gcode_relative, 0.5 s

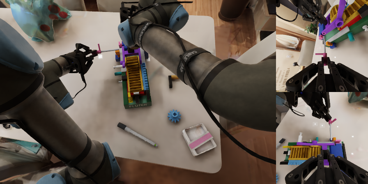R 615 184 155, -12 42 -90, 97 26 -1, 15. L 592 364 125, 79 -38 -48, -56 -14 -82, 16. Camera 84 12 758, 45 15 -88, 16 -98 -8

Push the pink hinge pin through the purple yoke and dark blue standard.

T1 G91 G1 X0.0 Y0.0 Z0.5 A0.0 B0.0 C0.0 S0.0
T2 G91 G1 X2.2 Y-10.4 Z-0.2 A0.0 B0.0 C0.0 S0.3
